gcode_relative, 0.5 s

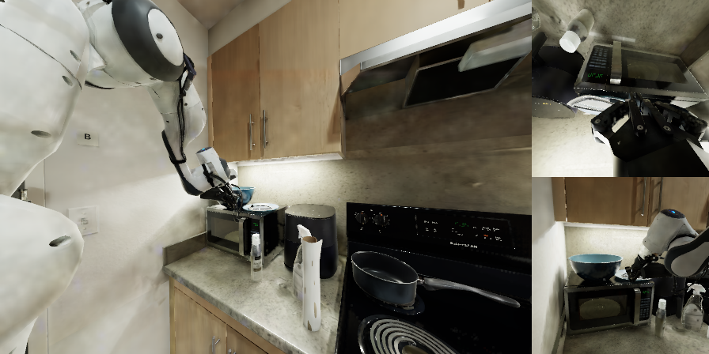R 688 175 326, 60 0 -80, 1 100 1, 11. Camera 10 -298 483, 92 38 0, 38 -92 -2

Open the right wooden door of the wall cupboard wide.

G91 G1 X-17.4 Y-48.5 Z107.6 A-0.2 B-6.5 C-5.7 S31.3
